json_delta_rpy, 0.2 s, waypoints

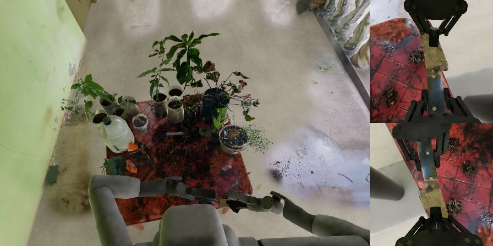R 212 -194 82, 19 59 -79, 95 -30 0, 0. L 231 -105 67, -12 -69 -71, -99 17 0, 28. Camera 54 24 1228, 49 -1 -87, -4 -100 -1

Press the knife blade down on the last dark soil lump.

{"right": {"position": {"x": 4.6, "y": -3.1, "z": -1.4}, "rotation": {"roll": -0.4, "pitch": 0.3, "yaw": -0.3}}, "left": {"position": {"x": 3.2, "y": -2.3, "z": 1.4}, "rotation": {"roll": -0.1, "pitch": 0.2, "yaw": 0.1}, "grip": 0.00}}
